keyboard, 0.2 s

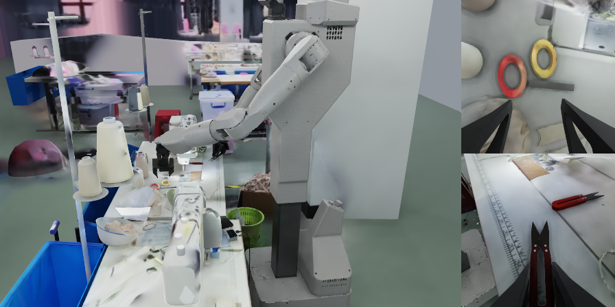R -93 858 2318, -36 49 -79, -91 0 42, 23. L -337 799 1870, -10 90 42, 98 3 19, 56. Base. Camera 879, 0 34 94, 100 0 0

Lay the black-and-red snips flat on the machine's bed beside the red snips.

R> a10 r9 i1 e4 j1 x23 L> d16 r7 s20 q2
